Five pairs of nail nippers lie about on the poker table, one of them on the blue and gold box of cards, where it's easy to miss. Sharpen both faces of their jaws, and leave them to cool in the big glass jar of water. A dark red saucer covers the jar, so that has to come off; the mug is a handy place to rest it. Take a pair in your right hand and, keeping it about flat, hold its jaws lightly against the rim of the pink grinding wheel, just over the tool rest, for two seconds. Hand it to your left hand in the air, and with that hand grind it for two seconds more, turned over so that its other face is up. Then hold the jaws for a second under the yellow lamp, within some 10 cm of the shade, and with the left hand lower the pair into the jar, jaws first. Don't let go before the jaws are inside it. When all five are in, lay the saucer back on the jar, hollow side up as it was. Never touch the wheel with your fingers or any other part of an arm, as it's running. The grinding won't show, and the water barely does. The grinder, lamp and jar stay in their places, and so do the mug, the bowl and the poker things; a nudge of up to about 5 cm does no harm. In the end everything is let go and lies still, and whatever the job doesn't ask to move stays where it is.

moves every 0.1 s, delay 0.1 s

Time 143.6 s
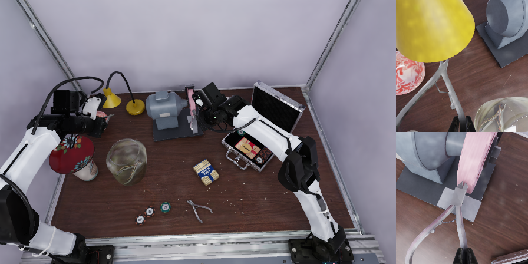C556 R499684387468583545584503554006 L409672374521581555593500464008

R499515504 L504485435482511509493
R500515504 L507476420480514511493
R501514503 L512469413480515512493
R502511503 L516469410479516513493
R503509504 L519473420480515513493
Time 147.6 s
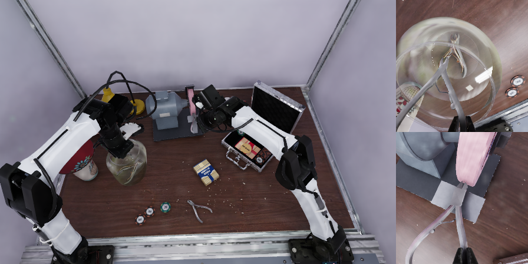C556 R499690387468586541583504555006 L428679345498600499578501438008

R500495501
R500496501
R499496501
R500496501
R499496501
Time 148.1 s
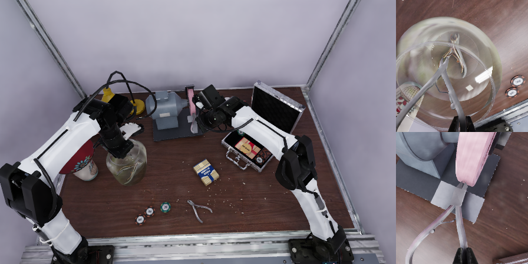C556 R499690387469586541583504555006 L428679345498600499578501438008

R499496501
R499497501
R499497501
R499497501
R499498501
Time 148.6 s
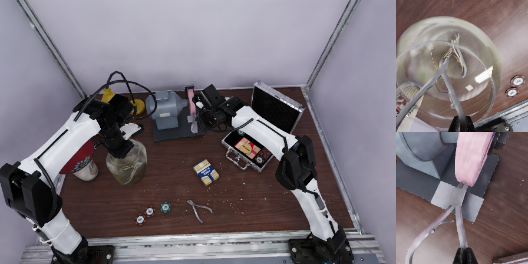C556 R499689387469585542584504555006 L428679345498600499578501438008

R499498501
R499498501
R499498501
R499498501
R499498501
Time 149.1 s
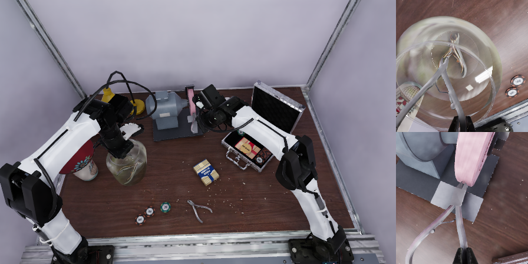C556 R499689387469585542584504555006 L428679345498600499578501438008

R499498501
R499498501
R499499501
R499499501
R498498501
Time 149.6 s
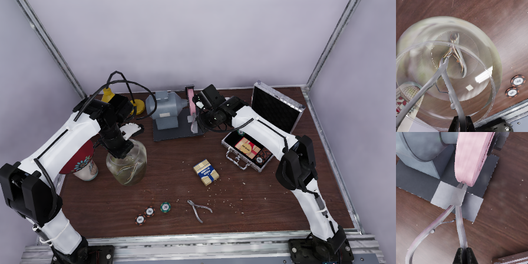C556 R499689387469585542584504555006 L428679345498600499578501437008

hold
R499499501
R499499501
R499499501
hold
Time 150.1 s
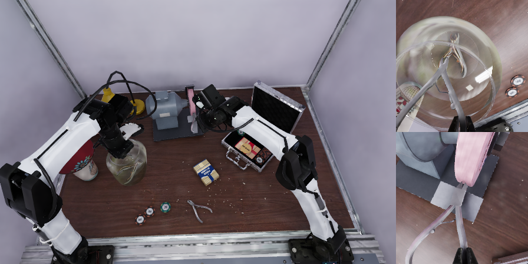C556 R500689387469585542584504555006 L428679345498600499578501437008

hold
hold
hold
hold
hold
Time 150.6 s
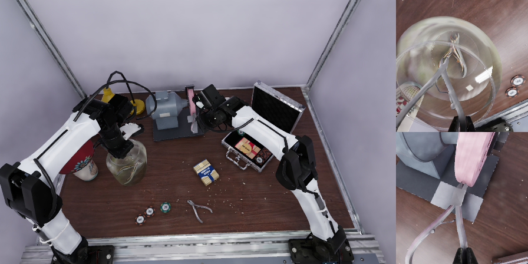C556 R500689387469585542584504555006 L428679345498600499578501437008

hold
R494493501502501508494 L500500500500500500516
R488488502503502516494 L500500500500500500516
R486480495503506529494 L500501500500500500515
R484474489501508540494
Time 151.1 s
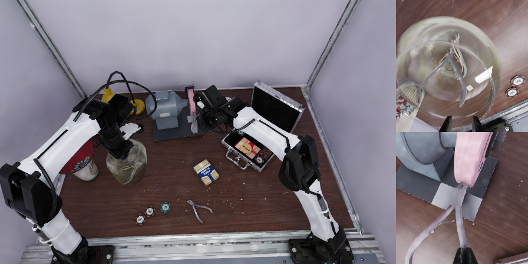C556 R500688387466583544585507553006 L428679345498600499578501437022

R484473479499509551494
R481479465494506555494 L501500500500499500500
R473499446487499555494 L501496501502495498500
R465511437485494554494 L502491502504490496500
R461516437484493553494 L504477504510479491500
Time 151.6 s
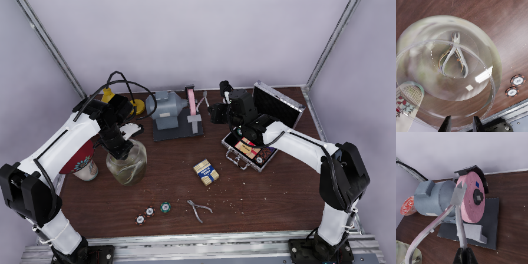C556 R505666388440541568577553536006 L428679345498600500578502438023

R460515437485492553494 L507465506516470487500
R458512440486492552494 L514453513521462479500
R459512444487493550494 L521446518524456473500
R461520452487494541494 L534448528523455467500
R460537460486494531494 L545452536522455462500
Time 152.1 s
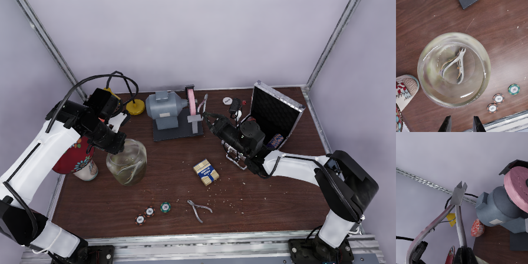C556 R500654374431490572521592533006 L429664346510597523595498468023

R461561469484492513494 L557461542519458456506
R461574475484490499494 L563466546518460451506
R464576479485488489494 L565474546515463447507
R465576482486487483494 L566475546514465444500
R464579482486486479494 L568476544512469440500
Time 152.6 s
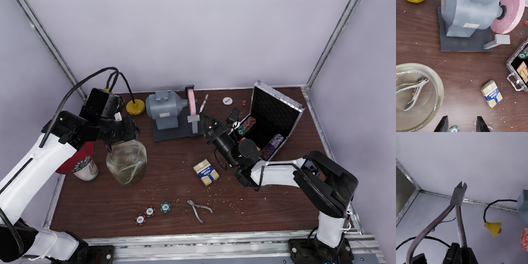C556 R498648369442466574486594532006 L446655356531580552591459509031

R461582482486486477494 L569474542511472437500
R461583482486486476494 L569473537508476436500
R460584482486485475494 L569471532507480435500
R462581484487486476494 L563473524505485441500
R470569488489488478494 L557482518503488448500
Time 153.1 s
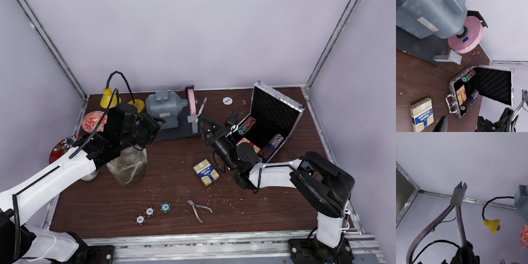C556 R495653366440469574487595529006 L467657365552551569546415528032

R479550493492491482494 L543490512501492462500
R487530496495493487494 L531492508501494474500
R491517497497495491494 L518488508502496483500
R494512499497497494494 L510487509503497488500
R497508501498499496494 L507492508503498492500
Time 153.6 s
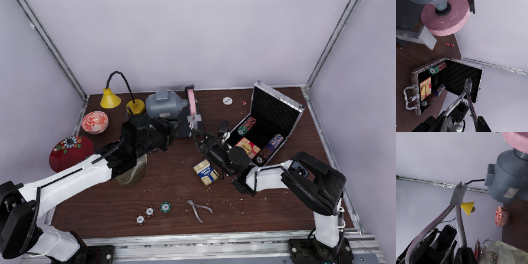C556 R489667364430484570498598521006 L479657366561533572514406531032

R500503502 L506495507503498494500
R501499502 L506497507502498495500
R501496502 L506498507502499496500
R502495502 L506498506502499496500
R502494502 L505498504502500497500
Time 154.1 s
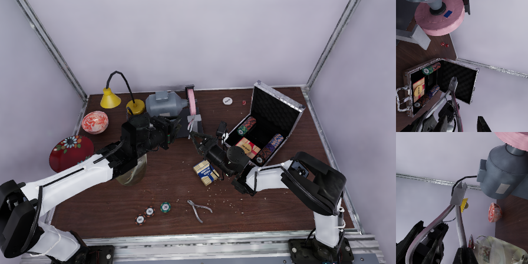C556 R489669363428488569502598519006 L480656367561530574509405530032

R502494502 L503496502
R502495502 L501496500
R502495502
R501495501
R501495501
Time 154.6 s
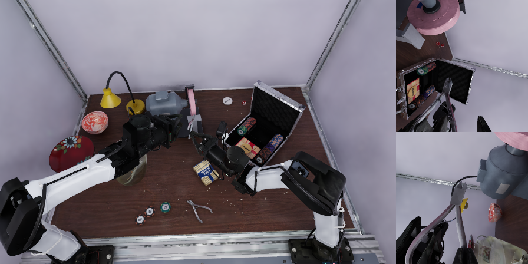C556 R489669363428488569502598519006 L481655368561526574507404528032

R501495501 L500502499
R501495501
R501495501
R501496501
R500496501
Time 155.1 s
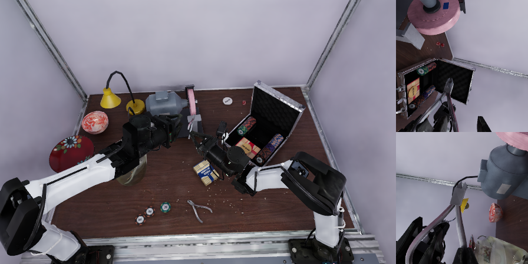C556 R489669363428487569502598520006 L481655368562526574507404528032

R500497501
R500498500
hold
hold
hold
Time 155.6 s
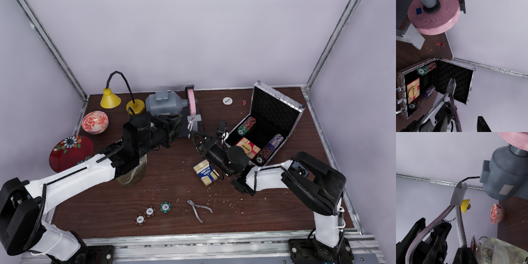C556 R489668364429486569501598520006 L481655368562526574507404528032

L502502499499499501500
L504503499
L511503497498498501500
L517502497498498501500
L521501497498498501500
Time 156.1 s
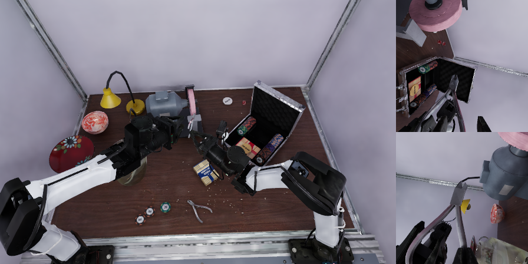C556 R489668364429486569501598520006 L483657366562528574508405530032

L521495497
L514489500
L510488500
L506490502501499498468
L502491505501499498468
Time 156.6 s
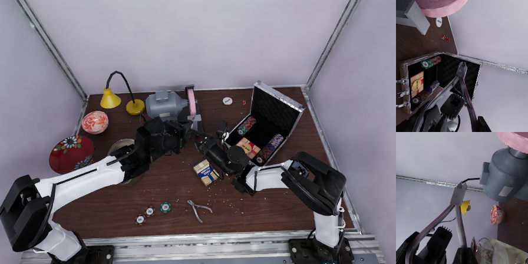C556 R489668364430486570501598520006 L489658364561530573509405531025

L501492506501499499483
L501498503499500500490
L501498503499500500490
L501498503499500500490
L501498502
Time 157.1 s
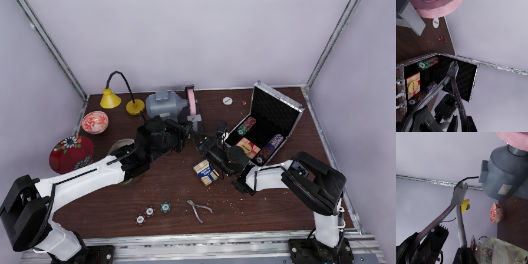C556 R489668364429487569501598519006 L489657364561529574508405530010

L502498501
hold
hold
hold
hold
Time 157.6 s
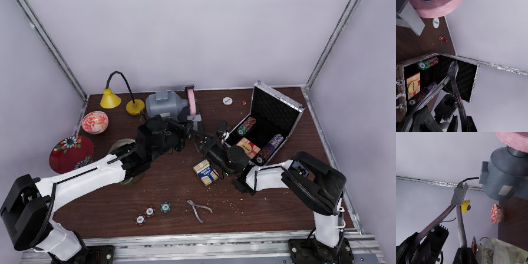C556 R489668364429487569500598519006 L490656365560529574509405530010

hold
hold
hold
hold
hold
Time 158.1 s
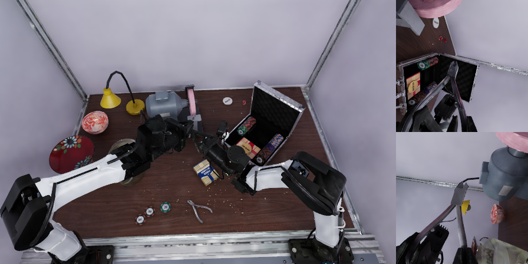C556 R489668364429487569500598519006 L490656365560529574509405530010

hold
hold
hold
hold
hold
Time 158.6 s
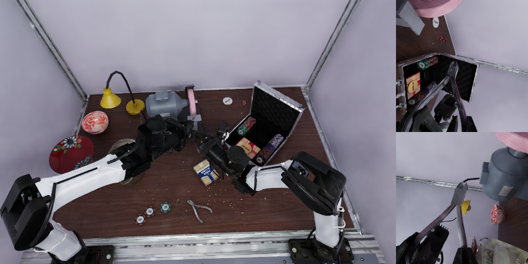C556 R489668364430486570500598519006 L490656365561529574509405530010

hold
hold
hold
R499500500500500499530
R499501500500500499530
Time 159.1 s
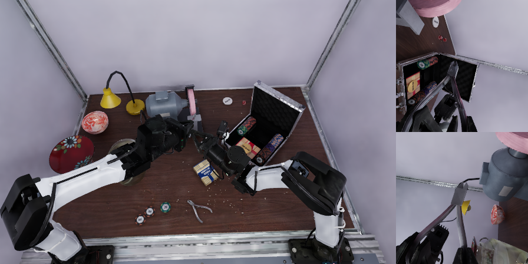C556 R489668364429486569501598520008 L490656365561529574508405531010

R500501501499500500525
R502501503496500503500 L498498501503499502491
R502501503495499504500 L498498502504499502491
R502501503495499504500 L497498502504498502491
R502501503495500504500 L497498502504499502491
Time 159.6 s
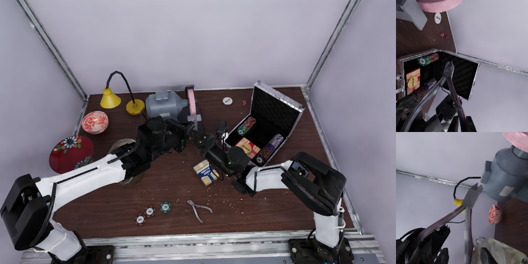C556 R488668363429486569504597524035 L490657364562530572506406534009

R502501503496500503500 L498498502504499502491
R501501502497500502500 L498498502503499501491
R503500499 L498498501
R505499496500500501500 L499498501
R514503487500500499500
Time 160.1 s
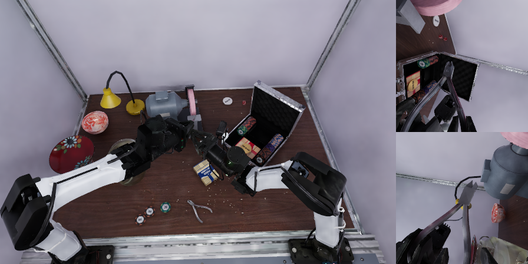C556 R489667363429486569500598520035 L490656365561529573508405531009

R521509479
R527517470501498489500 L499503499
R529519467502496482500 L498504500499499502492
R535524458505492467500 L497506497501499507492
R539531452506487455500 L497507494502499513492
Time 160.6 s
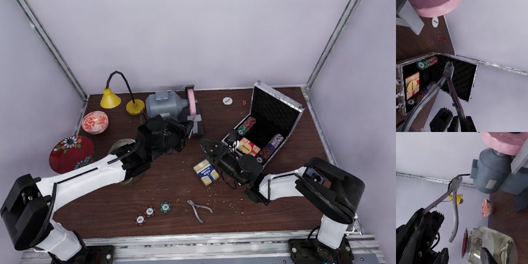C556 R499672354427494568509598518035 L490656365561529574508405530009

R544539445508483446500 L498516490505500525492
R547547441509479441500 L500523485508501536492
R543554436509477438500 L503529486511502546492
R539560432508475436500 L505533490513502553492
R524556428509474437500 L504540498514501557492
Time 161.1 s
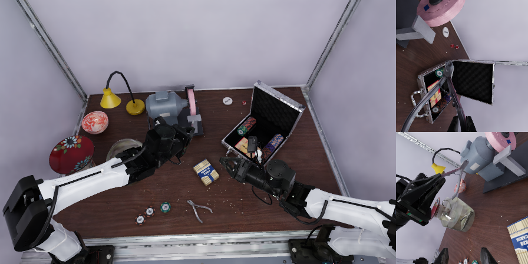C556 R517671335421522557548580536035 L491661361551539577537409521009

R510552423510471438500 L501545503514501560492
R490544427513468442500 L497544510514501561492
R481537436516467447500 L495539515515501561492
R478549450517466451500 L493531522515501559492
R479561461517464453500 L491526526515501558492
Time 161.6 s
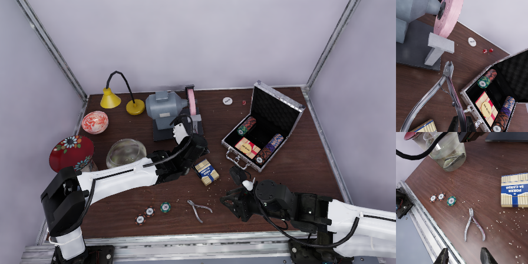C556 R513678305426559533561538569035 L496677363525550583586449506009

R490568478515469459500 L490519525513500549492
R496561488513472466500 L490513523510500542492
R499539495510480478500 L490506516507499529492
R498524497507486485500 L492500511504498518492
R498513498504491491500 L493497505502498511492
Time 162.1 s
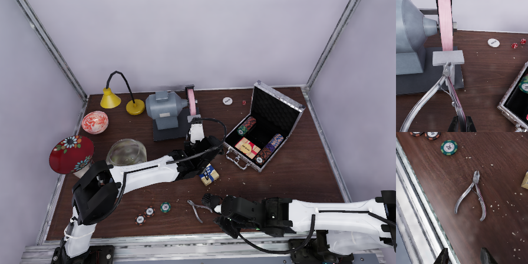C556 R510699298447582522546506589035 L496686371504546588600494498009

R497508498503493494500 L494496503501497507492
R498508497502494494500 L494498502500497505492
R498509497502495494500 L494500502500497505492
R498509497501496494500 L494502501499498505492
R499509497501496495500 L495503501499498504492
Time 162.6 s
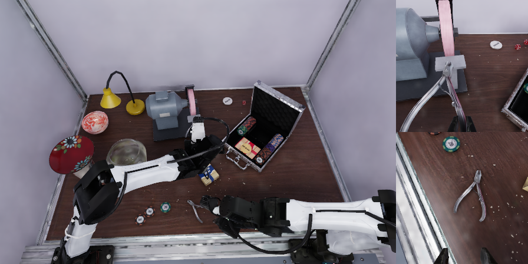C556 R509700298448583521542503591035 L496684372502545589600499499009

R500508497501497495500 L495502500499499503492
R501505498501498497500 L497502500
L498501500
hold
hold
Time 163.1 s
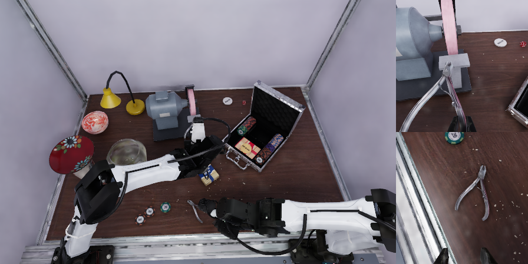C556 R509702297451585520539500592035 L495685372499546589600502500009

hold
hold
hold
hold
hold
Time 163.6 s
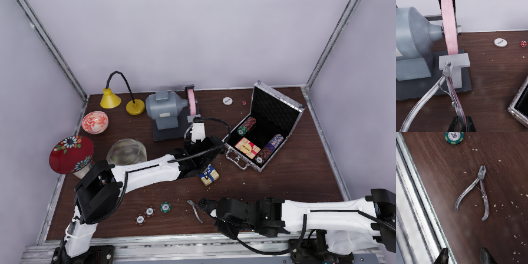C556 R509702297451585521539500592035 L495685372499546589600502500009

hold
hold
hold
hold
hold
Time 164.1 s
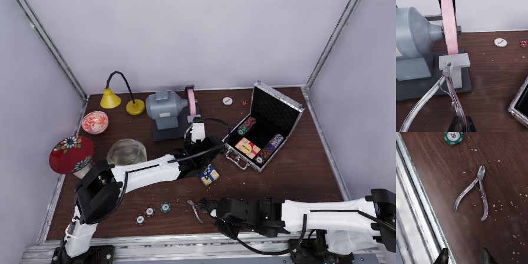C556 R509702297452585521539500592035 L495685372499546589600502500009

L501500503499500500492
L501501506498500501492
L503500514497501502492
L505501521496501502492
L505504521495502503492
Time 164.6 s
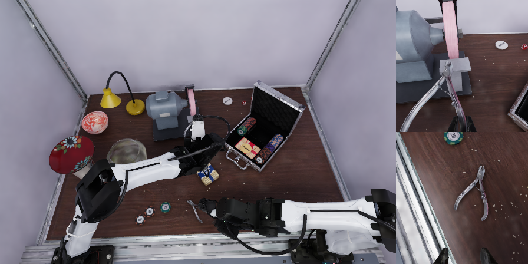C556 R509702297452585521539500592035 L495684374498545589600502501009

L504507518495502503492
L503510510495503503492
L504509505496503502492
L504508503497504502492
L504507504497503501492
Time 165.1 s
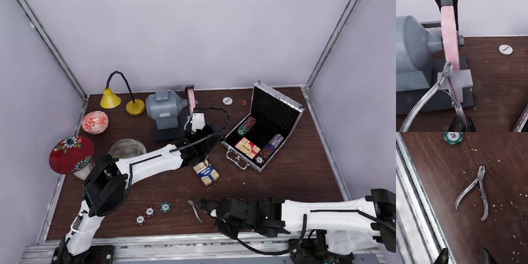C556 R509702297452585521539500592035 L494685381496547588600502503009

L504506505497503501492
L504506507498503500492
L504506506498503500492
L505505505498503500492
L505504504
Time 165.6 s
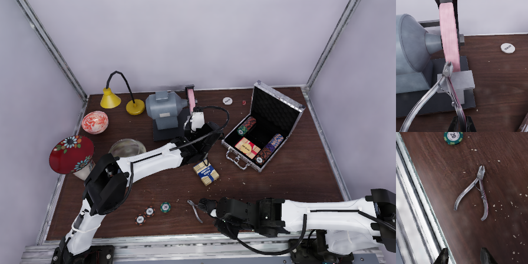C556 R509702297452585521539500592035 L494686383496548588600504502009

L505504504
L504504504
L503504503
L502504503
L501503503
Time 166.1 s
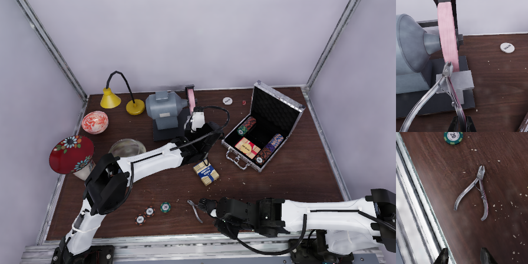C556 R509702297452585521539500592035 L494686383497548588600504501009

L500503503
L500502503
L499502503
L499502503
L499502503
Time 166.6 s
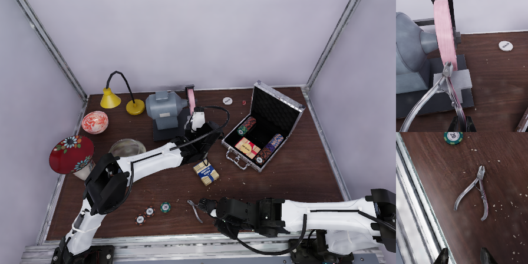C556 R509702297452585521539500592035 L495687383498549587600504500009

L499502502
L499501502
L499501502
L499501502
L499501501
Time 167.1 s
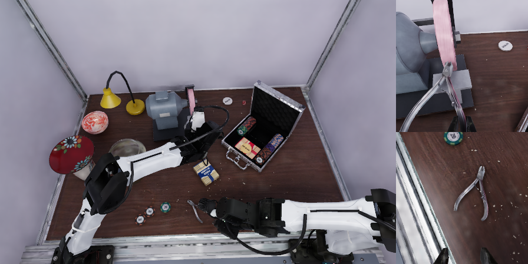C556 R509702297451585521540500592035 L495687384499549587600504499009

L499501501
hold
hold
hold
hold
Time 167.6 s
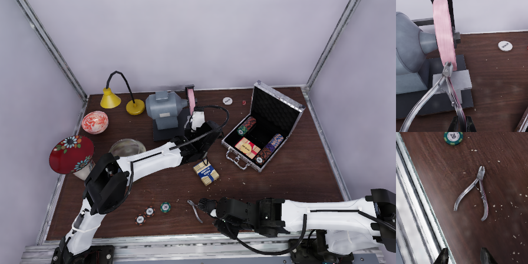C556 R509702297451585521540500592035 L495687384499549587600503499009

hold
hold
hold
hold
hold
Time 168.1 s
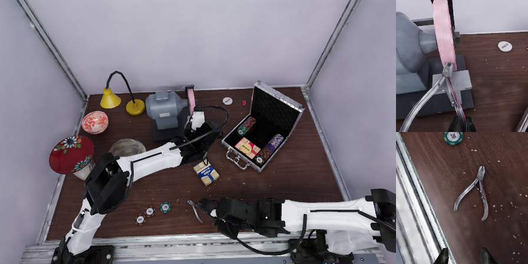C556 R509702297451585521540500592035 L495687384499549587600503499009

hold
hold
hold
hold
hold
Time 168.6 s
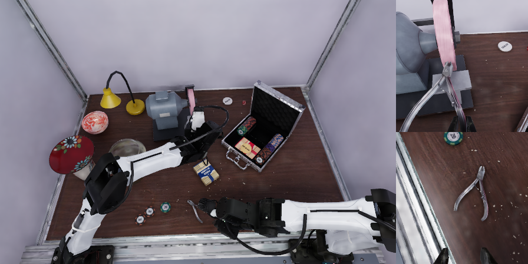C556 R509702297451585521540500592035 L495687384499549587600503499009

hold
hold
hold
hold
hold
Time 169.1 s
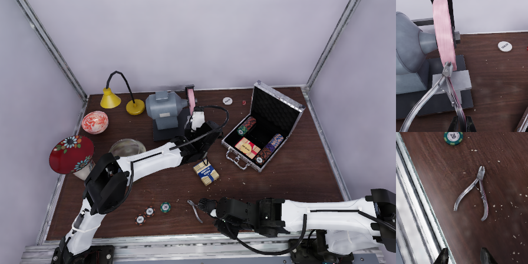C556 R509702297451585521540500592035 L495687384499549587600503499009

hold
hold
hold
hold
hold
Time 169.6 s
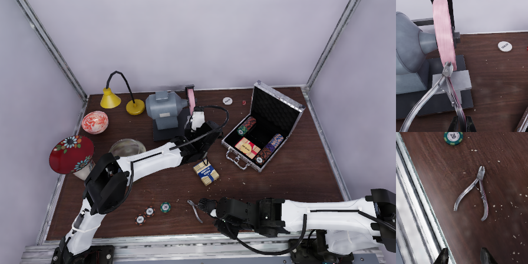C556 R509702297451585521540500592035 L495687384499549587600503499009

hold
hold
hold
hold
hold
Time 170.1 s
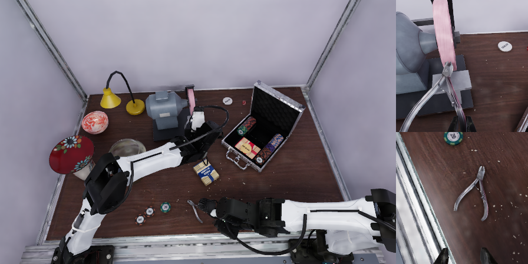C556 R509702297451585521540500592035 L495687384499549587600503499009

hold
hold
hold
hold
hold
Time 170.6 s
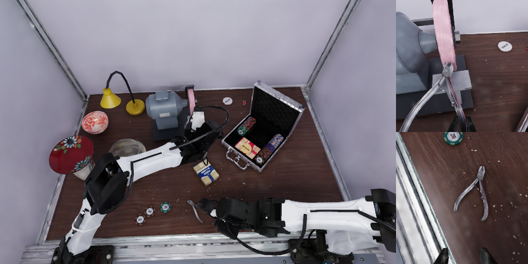C556 R509702297451585521540500592035 L495687384499549587600503499009

hold
hold
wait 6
R495499507500498500500
R490497514500497500500
R479499533500497501500
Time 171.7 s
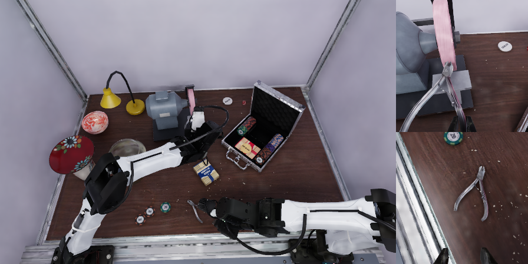C556 R508702297451585521539500592035 L495687384499549587600503499009

R471501550501498502500
R477511542501498501500
R486518526501497500500
R495514507501496500500
R496506499501495501500 L499501500
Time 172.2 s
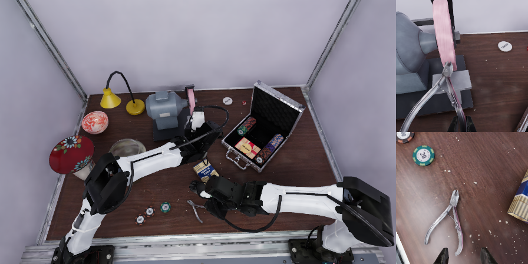C556 R502706312453585523543500590035 L495687384499549587600503499009

R498502499501496501500 L498498495
R501503498500497500500 L498495490499500501492
R502503498500497499500 L488485479496503502492
R503504498500497499500 L479472469494505501492
R503504498 L459460459490510501492
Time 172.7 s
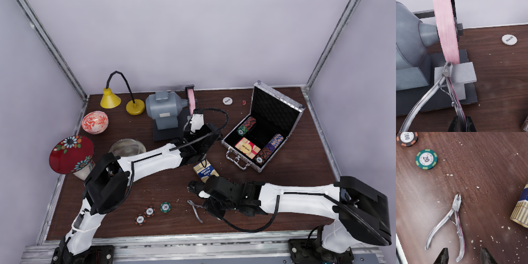C556 R500706313451584523542500591035 L492690382497552585600507499009

R503504498 L448452452486514500492
R503503499 L442450452485518499492
L441453456485519499492
L440465459483521500492
L440477459481523502492
